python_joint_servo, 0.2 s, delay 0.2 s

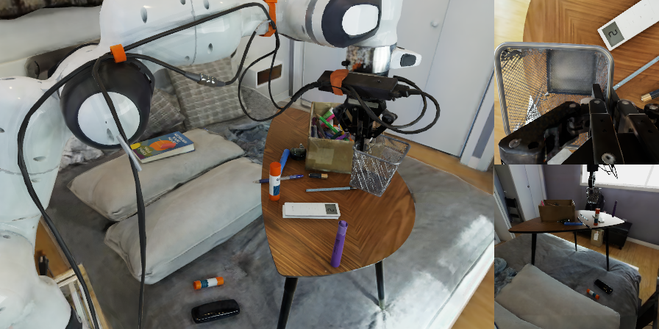R joints -10 30 -2 -64 -5 95 -26, 687 -165 177, -2 -12 -99, -28 95 -11, 4. Camera 131 -523 575, 47 66 -58, 81 -59 -2
arm.servo_j([-0.172, 0.523, -0.040, -1.120, -0.085, 1.650, -0.462])
arm.gripper.move(0.004)

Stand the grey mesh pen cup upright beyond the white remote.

arm.servo_j([-0.200, 0.610, -0.051, -1.073, -0.091, 1.719, -0.477])
arm.gripper.move(0.000)
